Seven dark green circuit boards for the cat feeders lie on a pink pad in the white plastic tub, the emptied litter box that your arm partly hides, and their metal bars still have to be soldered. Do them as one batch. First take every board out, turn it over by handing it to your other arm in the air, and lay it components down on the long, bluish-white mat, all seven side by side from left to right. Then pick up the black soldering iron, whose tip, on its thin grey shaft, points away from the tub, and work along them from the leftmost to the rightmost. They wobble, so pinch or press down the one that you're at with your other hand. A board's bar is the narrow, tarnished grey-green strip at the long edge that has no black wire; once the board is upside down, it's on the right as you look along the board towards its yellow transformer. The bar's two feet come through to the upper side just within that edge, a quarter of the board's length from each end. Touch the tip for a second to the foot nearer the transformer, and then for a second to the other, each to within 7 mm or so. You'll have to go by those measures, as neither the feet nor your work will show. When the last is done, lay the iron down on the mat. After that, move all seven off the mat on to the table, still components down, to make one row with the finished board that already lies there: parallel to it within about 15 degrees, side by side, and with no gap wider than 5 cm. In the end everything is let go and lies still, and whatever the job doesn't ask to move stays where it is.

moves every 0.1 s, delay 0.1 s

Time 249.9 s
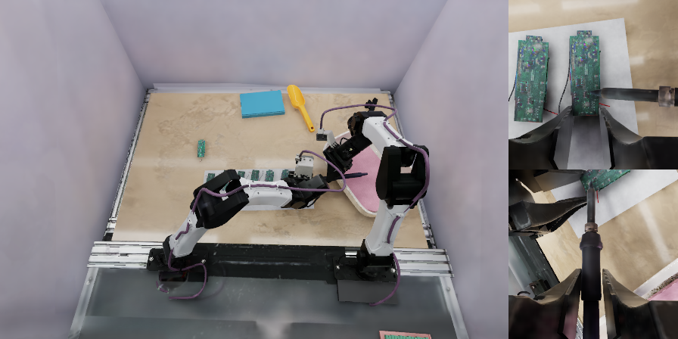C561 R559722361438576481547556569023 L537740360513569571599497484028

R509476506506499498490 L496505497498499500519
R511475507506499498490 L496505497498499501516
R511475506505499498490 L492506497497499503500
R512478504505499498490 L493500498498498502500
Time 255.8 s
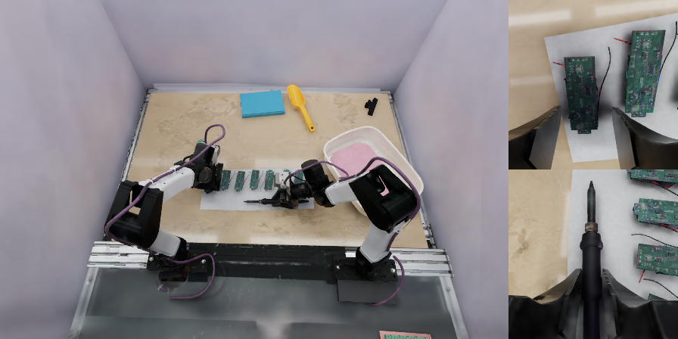C561 R510740346410543499499502600023 L454740363506590543599501484055

R501502502500501499508 L497507494496498501500
R501502502 L497507495497498501500
R501502502 L498504496
R501501502 L499502497
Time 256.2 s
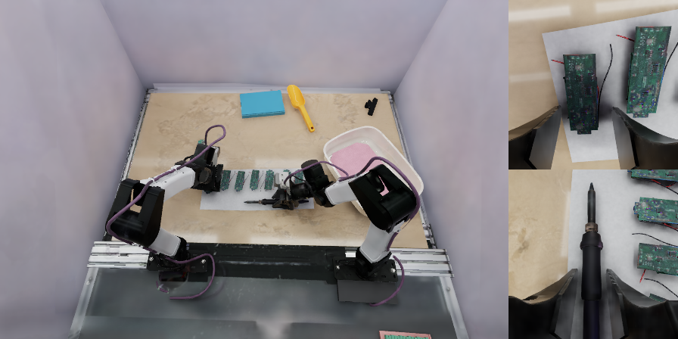C561 R510740346410544498499502600031 L454741362505591541599501485055

R501501502 L499502497
R501501502 L499502498
L499501498
L499501498
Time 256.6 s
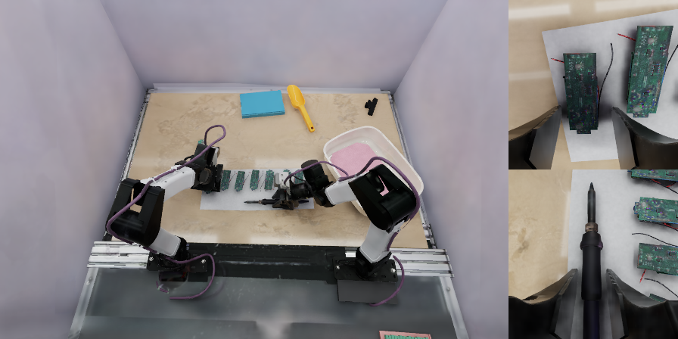C561 R510740347410544499499502600031 L454741362505591540599501486055

L499501498
L499501498
L499501498
L499501498
L499501498
L499501498
L499501498
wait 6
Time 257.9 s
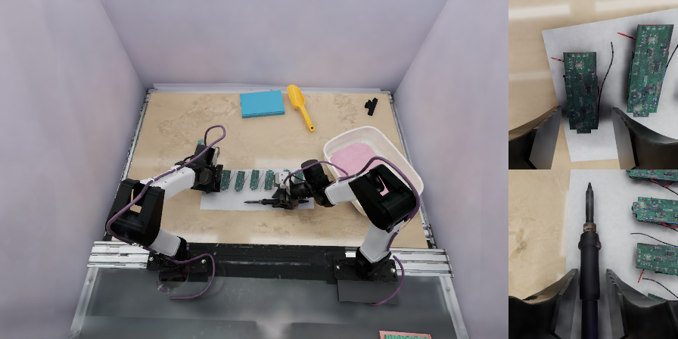C561 R510740347410544499500501600031 L453741362505591540599501486055

hold
R500501499499500500508 L500501499499500500460
R500500499500500500508 L500501499499500500460
R500501499500500500507 L499501500499500501469
L500501500499500501487
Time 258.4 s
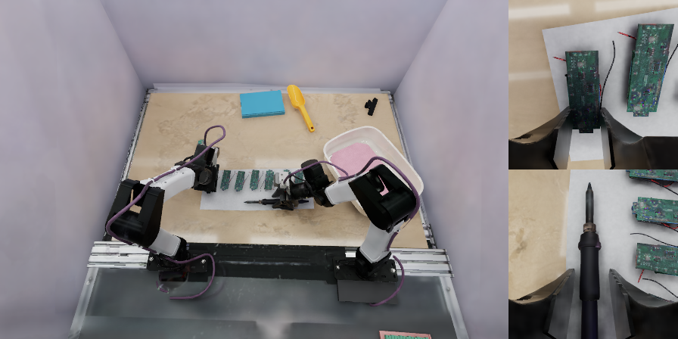C561 R510740347410544499500501600038 L453741362505591540599501486029

L500501500499500500487
L500501500499500500487
R499494501502500501500
R498488503504500502500
R497478506507500504500 L499498496498500501490
R497467508510500505500 L497495492496500502490
R500459504506501503500 L496483490496498502490
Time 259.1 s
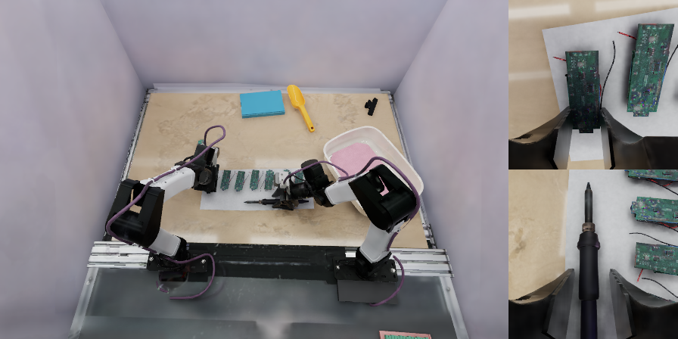C561 R510739348410544501501500600039 L453741361505591540599501486029

R502454498500501500500 L495470490496496502490
R506444497496507497500 L494451504501494501490
R509436498494514496500 L495434522508493499490
R526434497492523495500 L487441549514492497490
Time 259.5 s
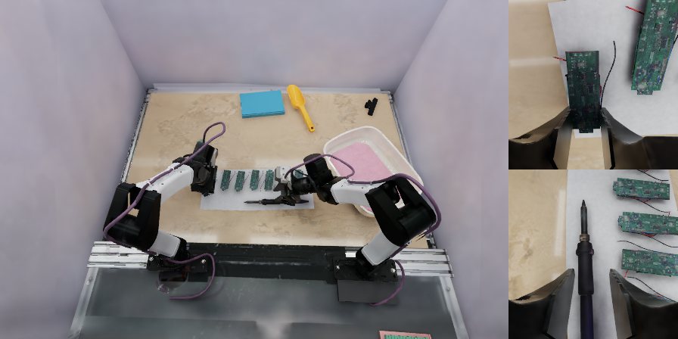C561 R512726349412546507507498600039 L452733359502594535599502488029

R540436495491529494500 L478457564515491497490
R557453492489533494500 L467478567512489498490
R569468491488535493500 L467489568509491499490
R577481490487536493500 L470489571510494499490
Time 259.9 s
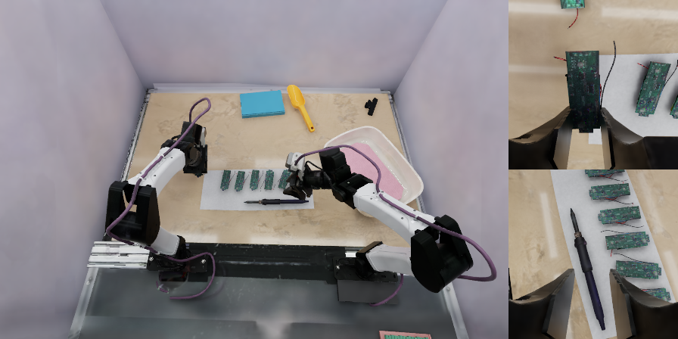C561 R525707349419550530535500594039 L443727375497592540600503502029

R578489487486535493500 L471484576513495499490
R576491485487534493500 L474484575514497498490
R574489486488534494500 L476488570514498498490
R573483489490535494500 L484497554512500499490
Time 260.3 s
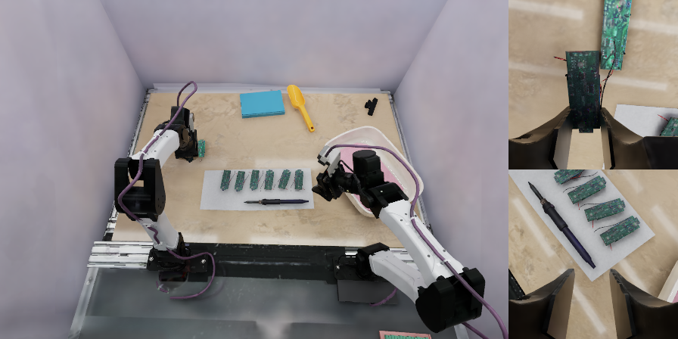C561 R550704347439561551567505574039 L433728392494590542599502510029

R573479492492536495500 L491504540511501499490
R568479494493537495500 L498503526510502499490
R562482494493537495500 L500499520509502499490
R548483495494533495500 L501495516508502499490
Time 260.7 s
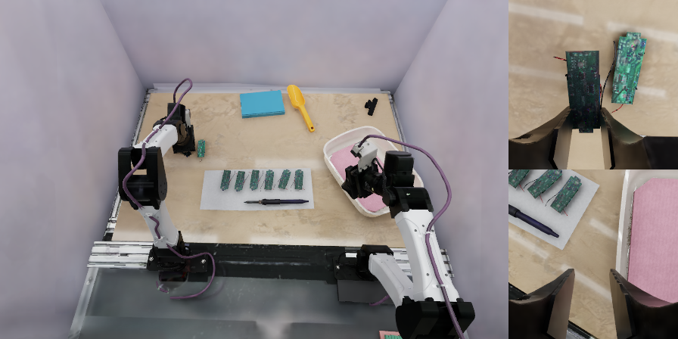C561 R570699347464568564589504545039 L431732398493590544599502511029

R539484497496529496500 L501495513507502499490
R525486500499521498500 L501495512506502499490
R517487502501516499500 L500494511506502499490
R508489503502509500500 L500494511506502499490
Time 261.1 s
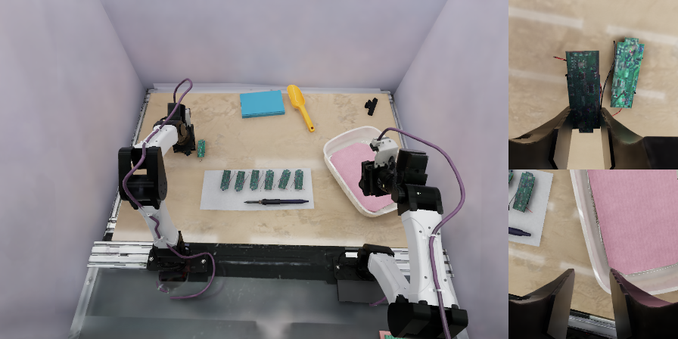C561 R582696345487573567598500519039 L431732399494589545599502511029

R503489503503506501500 L500494511506502499490
R501489504504503501500 L500494510505501499490
R499489504504502501500 L501495507504501499490
R499489504504501501500 L501496504
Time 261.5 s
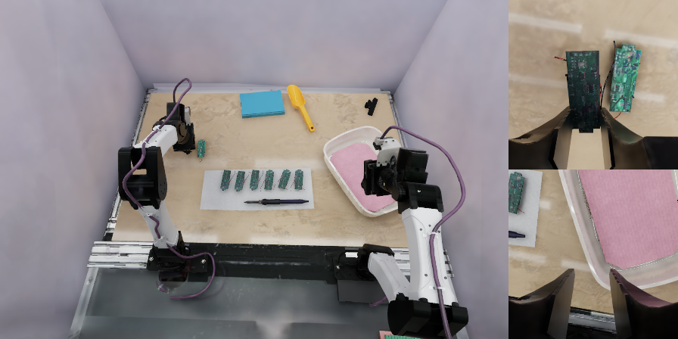C561 R584697345490575566599500515039 L431732401495588548600501509029

R498488504505500501500 L500497502
R499489504505500501500 L500498500
R498493503504500501500
R498495502503500501500 L500498499
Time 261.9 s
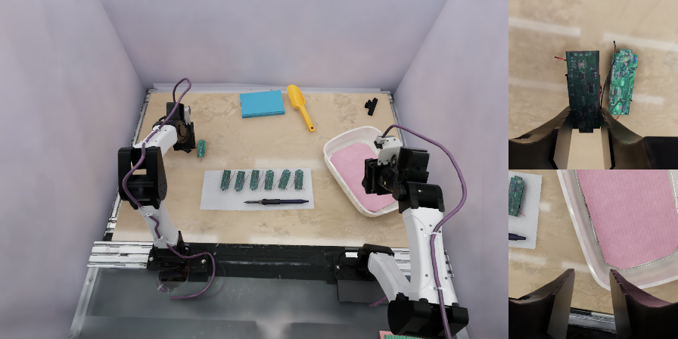C561 R584695346491574567599500514039 L431731401496587549600500509029

R499496503 L500498499
R500497503 L500498499
R500498503 L500498499
R499498503 L500498500
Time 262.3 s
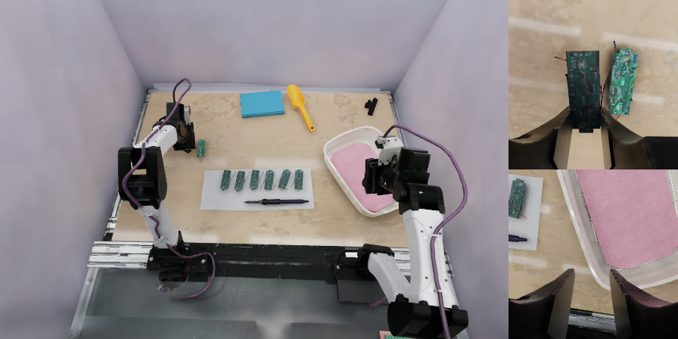C561 R584694346491573568599500513039 L431732401496587549600500509029

R499499502 L500497500
L500498500
L500498500
L500498500
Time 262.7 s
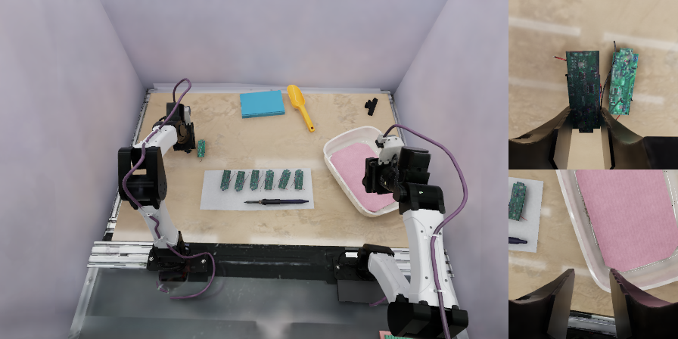C561 R583694346491572569599500513039 L431732401496587549600500509029

L500498500
L500498500
hold
hold
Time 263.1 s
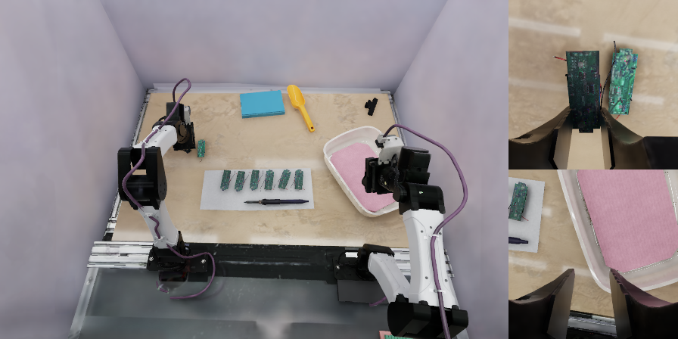C561 R583693346490572569599501514039 L431731401496587549600500509029

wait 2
L495506502498502501490
L491511505497504501490
L489519505495505501490
L490526506492506501490
L495530504491505500490
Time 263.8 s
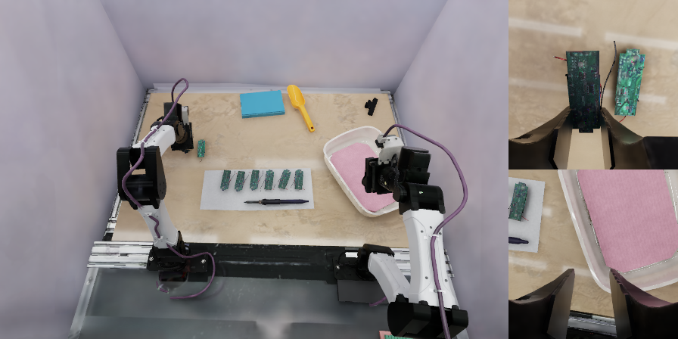C561 R583693346490572569599501514039 L428733401496587548600501507029

L499529501492504500490
L501523500494503499490
L501518500495502499490
L501515501496502499490
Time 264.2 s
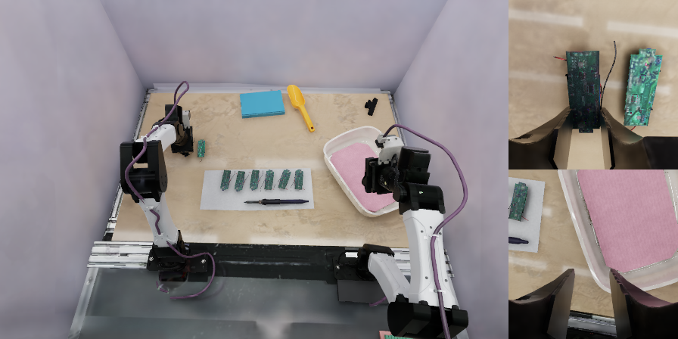C561 R583693346490572569599501514039 L428739401496590542600502505029

L500512502497502499490
L500510502
L500508503
L500509502498501500519
